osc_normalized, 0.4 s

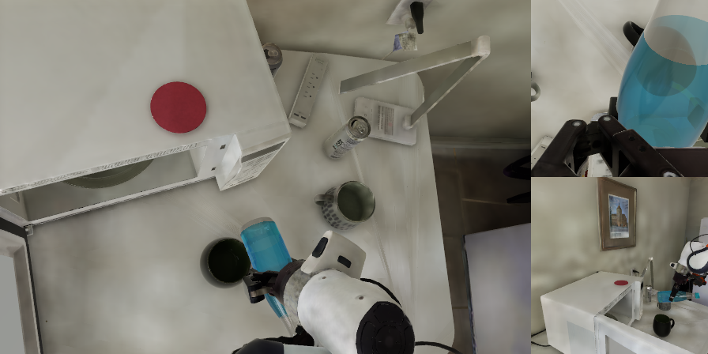R 482 7 236, 25 7 -97, -22 98 2, 66. Camera 454 196 982, 24 -23 -94, -6 -97 23

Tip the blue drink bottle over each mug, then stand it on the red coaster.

[0.001, -0.362, 0.008, 0.016, 0.082, -0.616, 0.40]
